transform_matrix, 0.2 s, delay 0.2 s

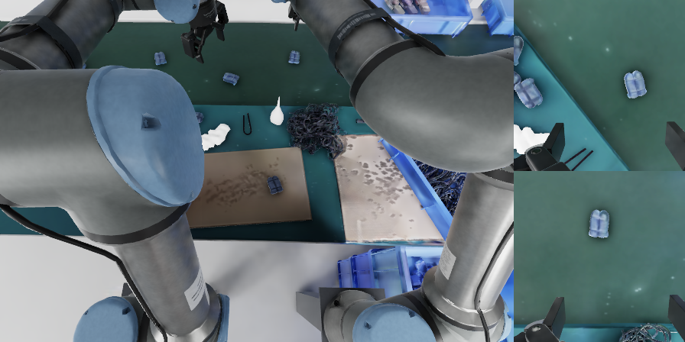R 758 -152 178, 9 7 -99, -2 -100 -7, 88. L 686 130 169, 4 -3 -100, 83 -56 5, 87. Camera 91 -14 769, 37 1 -93, 2 -100 -1
right matrix: 0.996 -0.016 0.090 0.758 -0.023 -0.997 0.069 -0.152 0.088 -0.071 -0.994 0.178; gripper: 0.088
left matrix: 0.563 0.825 0.041 0.686 0.826 -0.563 -0.031 0.130 -0.002 0.052 -0.999 0.169; gripper: 0.087

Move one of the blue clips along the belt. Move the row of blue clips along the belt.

right matrix: 0.999 -0.033 0.007 0.831 -0.033 -0.996 0.087 -0.124 0.004 -0.087 -0.996 0.076
left matrix: 0.403 0.914 -0.035 0.739 0.911 -0.405 -0.078 0.099 -0.086 0.000 -0.996 0.071
